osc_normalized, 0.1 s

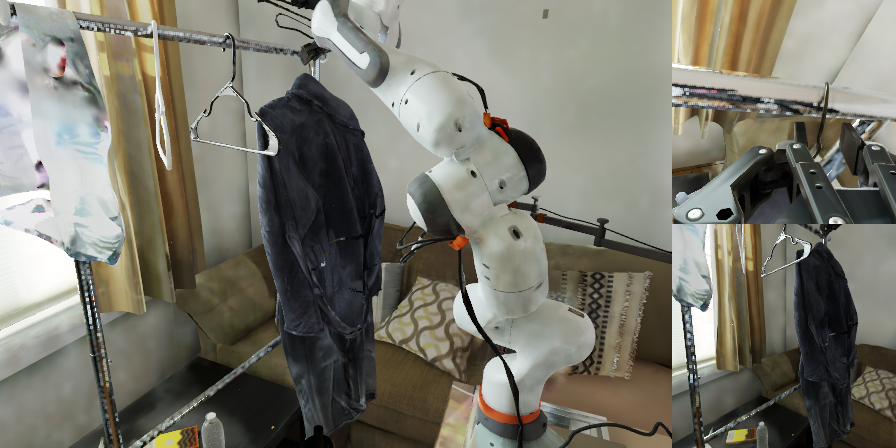R 572 -216 1168, 81 -47 -36, -37 -88 31, 31. Camera -7 840 1078, 41 -87 -28, -90 -43 0

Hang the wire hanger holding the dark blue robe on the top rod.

[-0.044, 0.029, 0.019, 0.007, -0.005, 0.008, 0.05]
